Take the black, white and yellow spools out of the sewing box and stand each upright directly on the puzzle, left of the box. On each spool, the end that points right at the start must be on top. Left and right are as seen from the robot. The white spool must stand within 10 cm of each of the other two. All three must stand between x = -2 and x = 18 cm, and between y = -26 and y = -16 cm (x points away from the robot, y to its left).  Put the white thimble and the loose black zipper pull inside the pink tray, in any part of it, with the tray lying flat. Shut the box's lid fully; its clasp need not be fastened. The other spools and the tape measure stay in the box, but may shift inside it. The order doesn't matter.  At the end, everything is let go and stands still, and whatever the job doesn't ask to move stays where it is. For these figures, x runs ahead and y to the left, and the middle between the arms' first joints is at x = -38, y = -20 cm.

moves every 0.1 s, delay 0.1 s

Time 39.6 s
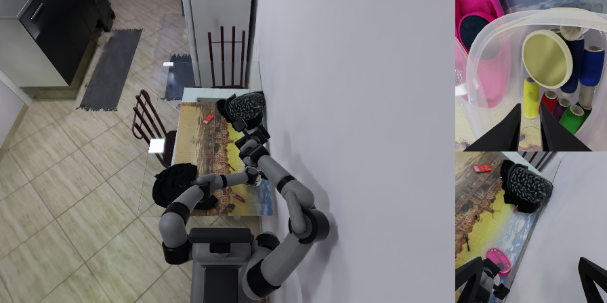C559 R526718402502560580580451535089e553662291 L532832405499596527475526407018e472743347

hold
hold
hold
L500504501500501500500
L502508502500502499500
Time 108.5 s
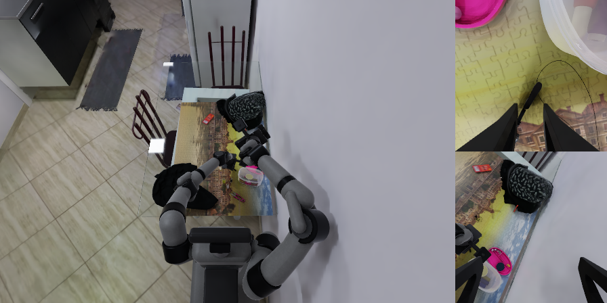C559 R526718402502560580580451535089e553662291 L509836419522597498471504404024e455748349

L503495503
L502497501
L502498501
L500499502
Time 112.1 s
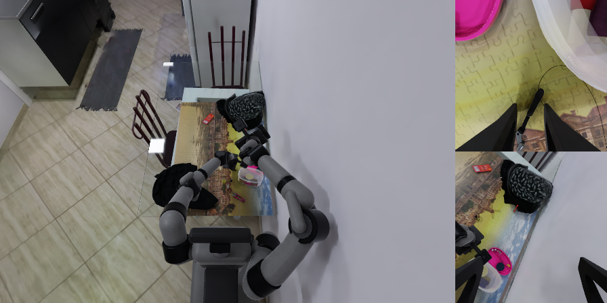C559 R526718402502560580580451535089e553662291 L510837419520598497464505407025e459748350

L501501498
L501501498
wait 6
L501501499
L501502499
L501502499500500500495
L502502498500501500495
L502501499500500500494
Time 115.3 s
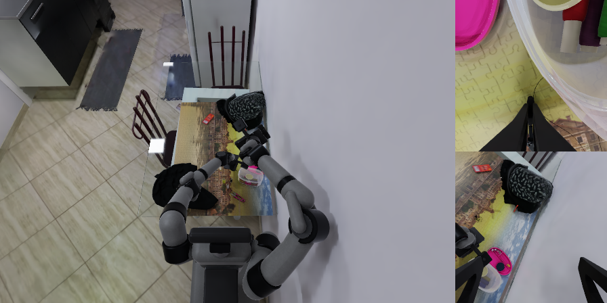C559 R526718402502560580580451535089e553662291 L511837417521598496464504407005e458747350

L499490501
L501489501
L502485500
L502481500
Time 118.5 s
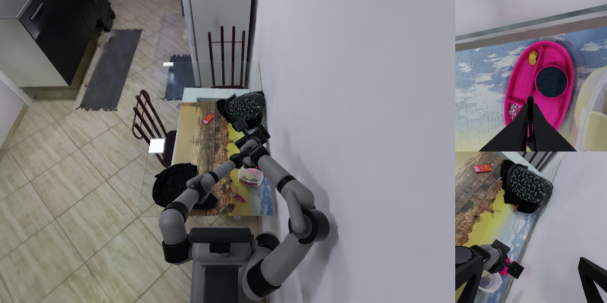C559 R526718402502560580580451535089e553662291 L545823419548587514490521403005e465751348

L501499504
L501498503
L502497502
L501498503
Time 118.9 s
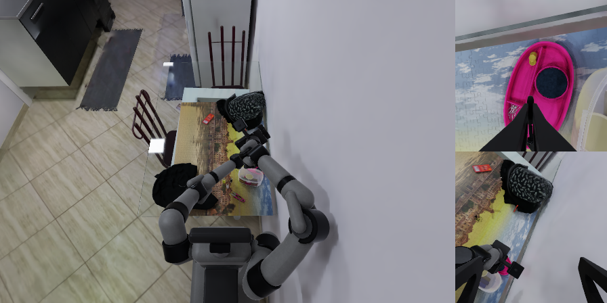C559 R526718402502560580580451535089e553662291 L544824419548587515490522403005e466751348

L501499502
L501498501
hold
hold
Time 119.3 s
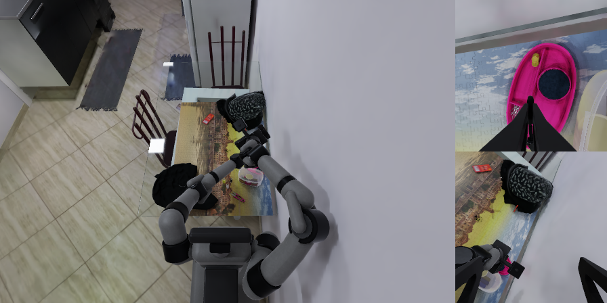C559 R526718402502560580580451535089e553662291 L545823420548586515490523403005e467751348

hold
L501504500501501502500
L502508500501501503500
L504509500501501503500
L505508500501501502500
L505508500502501502500
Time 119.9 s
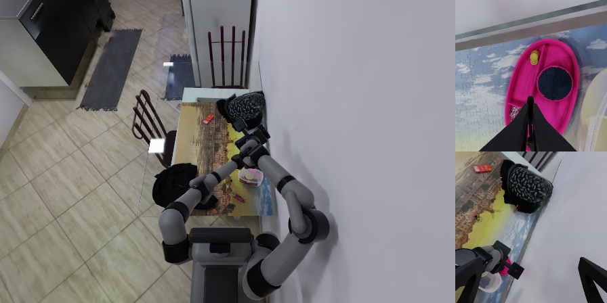C559 R526718402502560580580451535089e553662291 L545826420544588516488524404005e470750348

L504509499502501503500
L503505498
L503502498
L500502499499500500514
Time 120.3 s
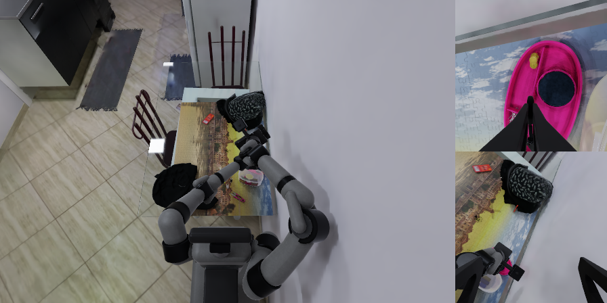C559 R526718402502560580580451535089e553662291 L546828420542589518487526404005e473750347

L500502499499500500509
L499502499
L499502499
L499502499
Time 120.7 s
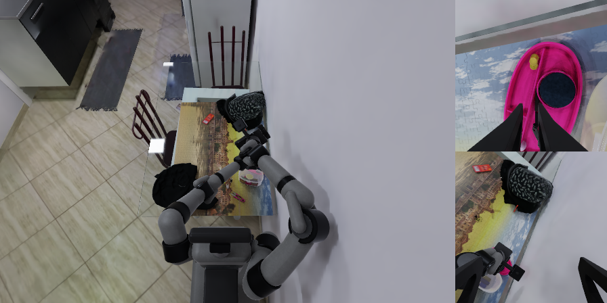C559 R526718402502560580580451535089e553662291 L547828420543589518487526404014e473750347

L499502499
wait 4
L497486501503500500500
L494471502506500499500
L470472504503498501523
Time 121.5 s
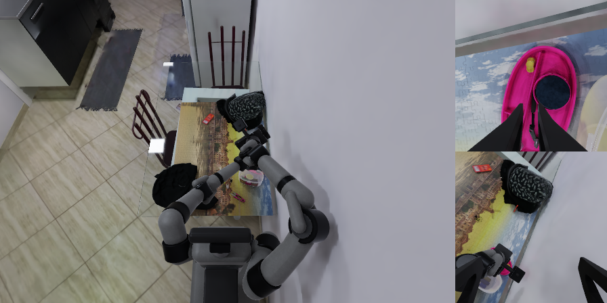C559 R526718402502560580580451535089e553662291 L548824418544588518486527405014e467750348

L445481507498495503523
L430495504493495506512
L431500501491495506500
L437498499491496505500
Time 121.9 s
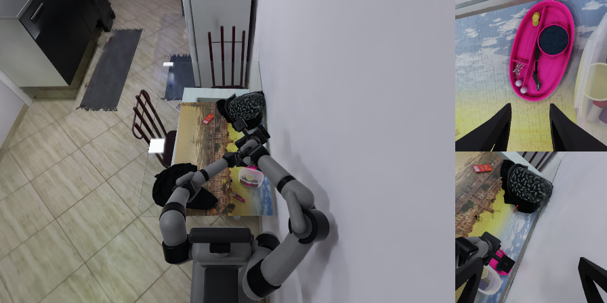C559 R526718402502560580580451535089e553662291 L525820419539591515492519402036e450748348

L438495499491496504500
L437494500491496504500
L437495499491495505500
L448501500493496504500
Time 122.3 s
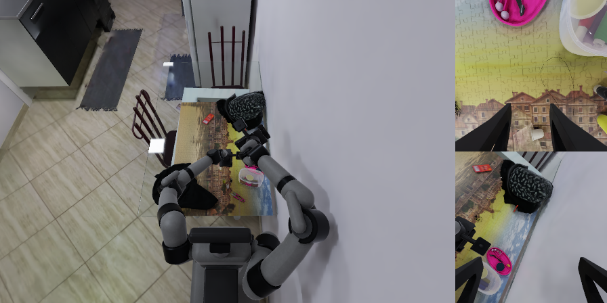C559 R526718402502560580580451535089e553662291 L499821418532595503497505400036e437744347

L460507501495497503500
L482516500497499501500
L499519500
L507515499
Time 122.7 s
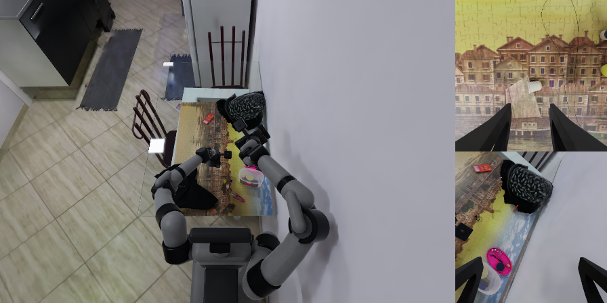C559 R526718402502560580580451535089e553662291 L488827418529596500500500400036e433744346

L510506499
L506499503
L503496505
L502495504
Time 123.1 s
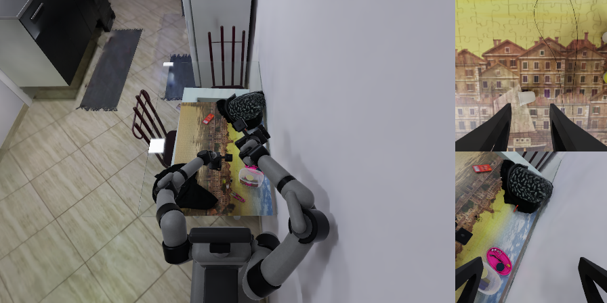C559 R526718402502560580580451535089e553662291 L489830417530595498500499400036e435746346

L503495503
L503495503
L502496503
L502496502
L502497502
L501498501
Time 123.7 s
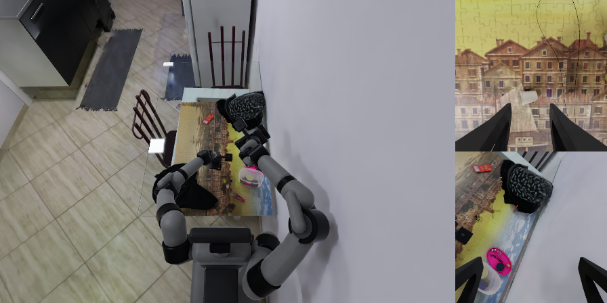C559 R526718402502560580580451535089e553662291 L490829418530595499499499400036e435746346

hold
hold
L501505500500493500500
L502511499500487500500
L504516497499488499500
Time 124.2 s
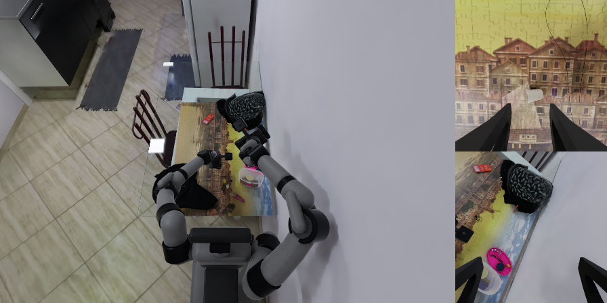C559 R526718402502560580580451535089e553662291 L489829420529596505509502400036e436747346

L505521494498491499500
L503517496498495499500
L502513497
L501508498
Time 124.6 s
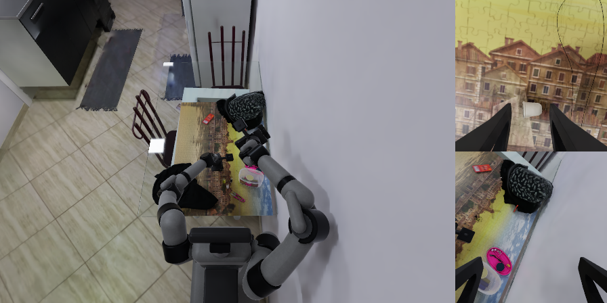C559 R526718402502560580580451535089e553662291 L491836418530595505516500401036e437750345

L501504498
L500502499500500500495
L500502499500499500495
L499502499500499501494
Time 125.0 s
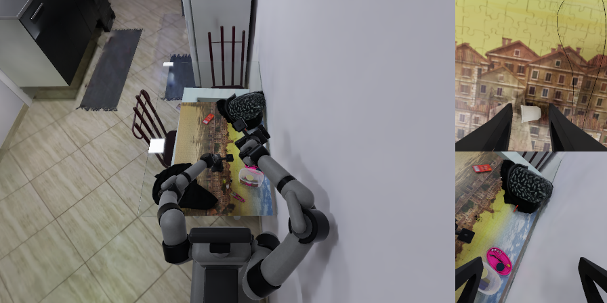C559 R526718402502560580580451535089e553662291 L491836418530595505516500401031e438751345

L499502498499500500494
L500501499500500500494
L500501499500500500494
L500501499500500500494
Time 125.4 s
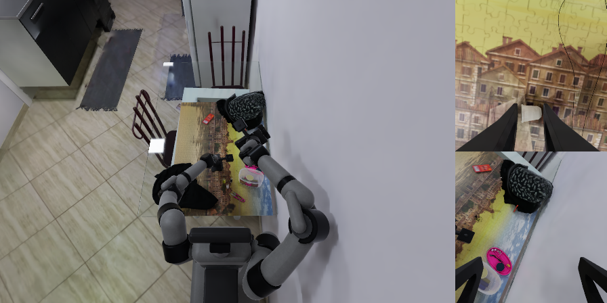C559 R526718402502560580580451535089e553662291 L491837418530595505517500401022e438751345

L500500499500500500494
L500500500500500500494
L500500500500500500494
L500500500500500500495
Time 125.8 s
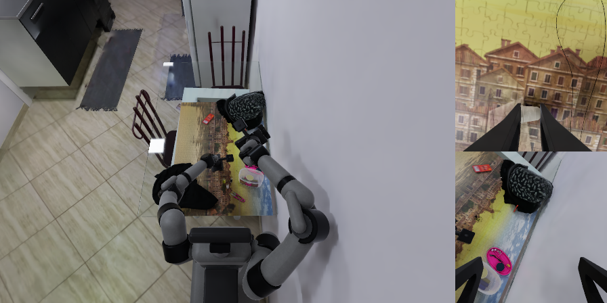C559 R526718402502560580580451535089e553662291 L491836418530595505516500401017e438751345

L499500500500500500495
L499500500500500500507
hold
hold
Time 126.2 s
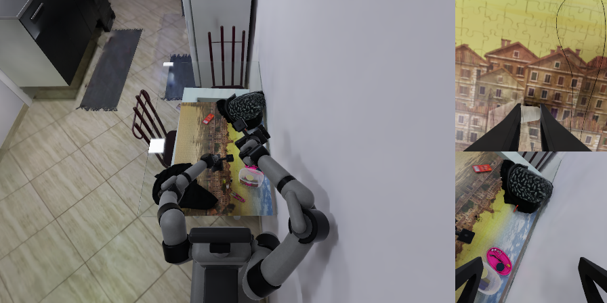C559 R526718402502560580580451535089e553662291 L491836418530595505516500401017e438751345

hold
L502487500501504500500
L504474500502507499500
L515462501504512498500
L524458503506516497500
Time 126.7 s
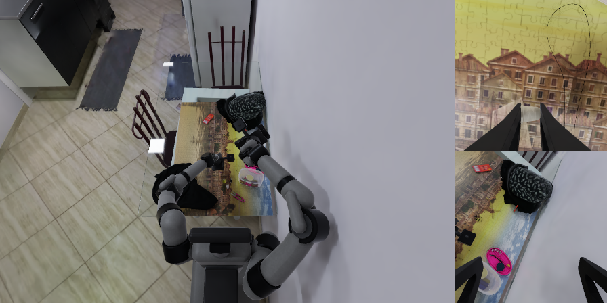C559 R526718402502560580580451535089e553662291 L494828418532595506508504400017e437749346

L540473501506517497500
L550488500506515498500
L559497497505515498500
L562497495504516497500
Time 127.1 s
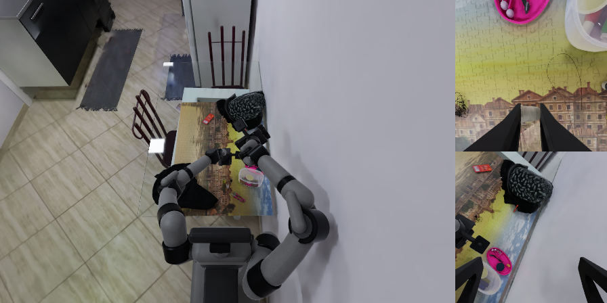C559 R526718402502560580580451535089e553662291 L512820420536593508487514402017e442745348

L552498497503513497500
L544501497502509498500
L534505497501505499500
L530505497
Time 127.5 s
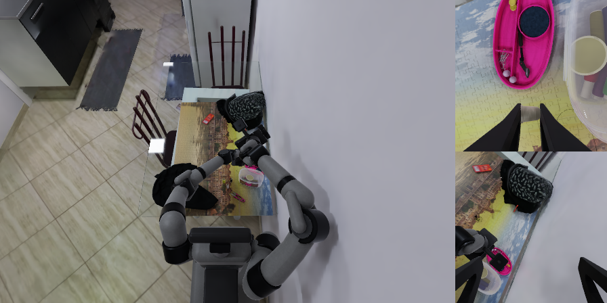C559 R526718402502560580580451535089e553662291 L529822419539592506473518405017e455746349

L524505498
L520504498
L514503498
L511502499
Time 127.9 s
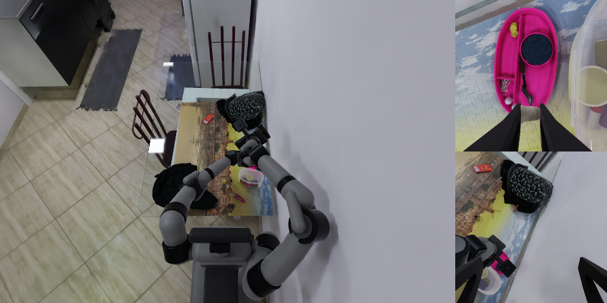C559 R526718402502560580580451535089e553662291 L536824418539592505473517405017e462747349

L506501500
L503500500
hold
hold
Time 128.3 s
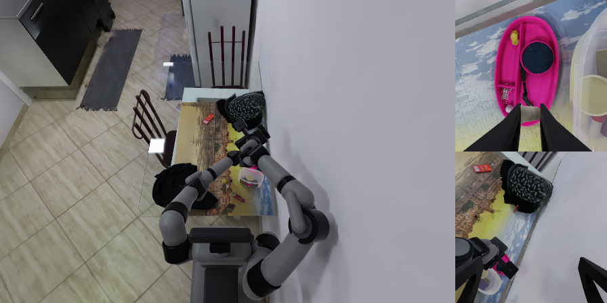C559 R526718402502560580580451535089e553662291 L538824418539592505473517405017e465747349

hold
L503504500501501500500
L505507500501503500500
L506509498500504499500
L506508498501503499500
L504505498
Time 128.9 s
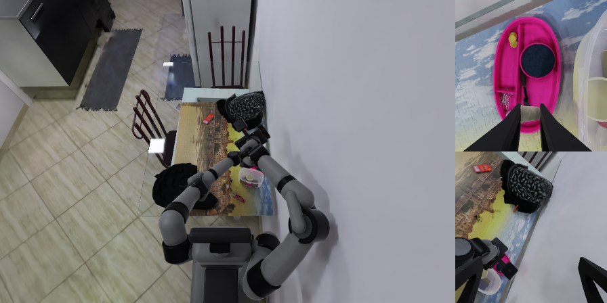C559 R526718402502560580580451535089e553662291 L539827418540592505469519407017e467747349

L503502499
L501500500500500500514
L501499500500500500508
hold
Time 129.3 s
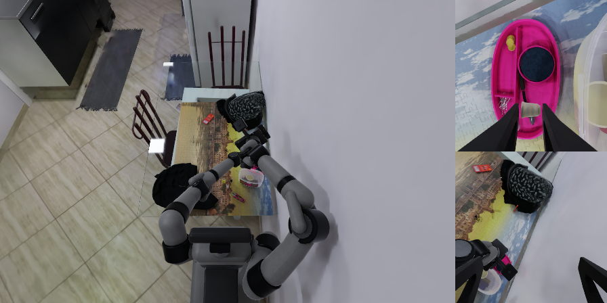C559 R526718402502560580580451535089e553662291 L540828418540591505468519407027e468747349

hold
hold
hold
hold
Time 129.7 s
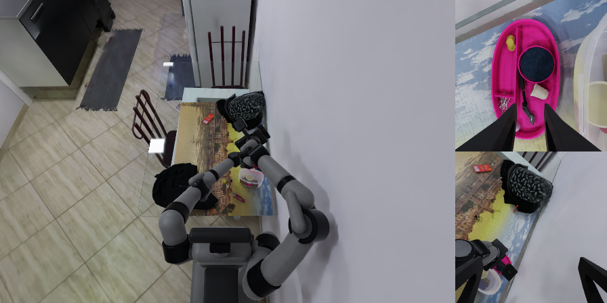C559 R526718402502560580580451535089e553662291 L540828418540591505468519407025e468747349

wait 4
L499489501
L498477502
L488465505497498499525
L472463508494494499525
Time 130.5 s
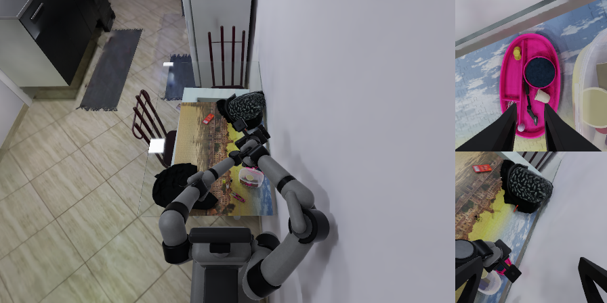C559 R526718402502560580580451535089e553662291 L542818418543590504470518407036e463746350

L457469507490489498514
L451476505487487496500
L456483504488488496500
L463487504490490497500
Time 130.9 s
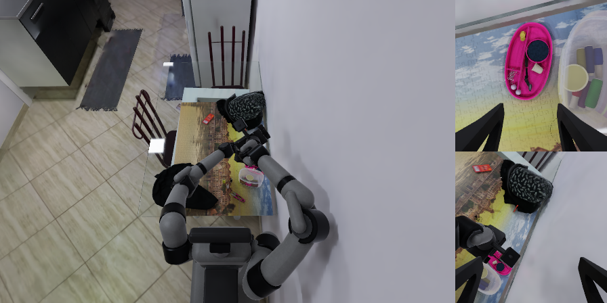C559 R526718402502560580580451535089e553662291 L526807420548588497485505401049e451742351

L481493501495496499500
L493496501
hold
hold
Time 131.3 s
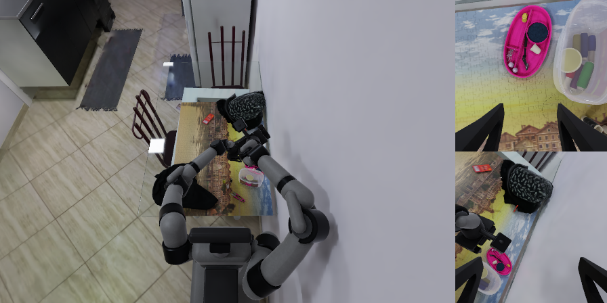C559 R526718402502560580580451535089e553662291 L521806420549587495490501401049e446742350

hold
hold
hold
hold
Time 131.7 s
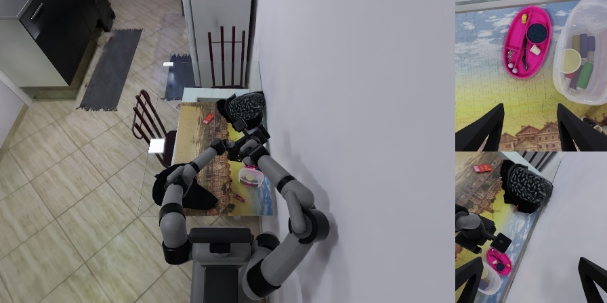C559 R526718402502560580580451535089e553662291 L521806420549587495489500401049e446741350

hold
hold
hold
hold
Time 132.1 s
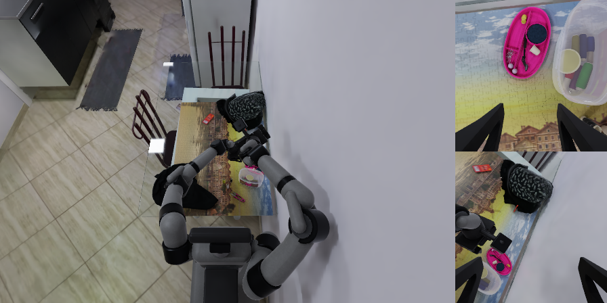C559 R526718402502560580580451535089e553662291 L521805420549587495489500401049e446741350

hold
hold
hold
hold
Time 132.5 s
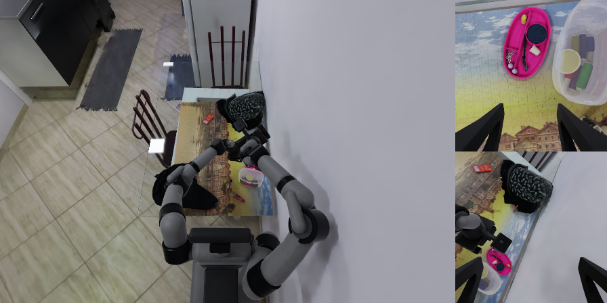C559 R526718402502560580580451535089e553662291 L521805420549587495489500401049e446741350

done
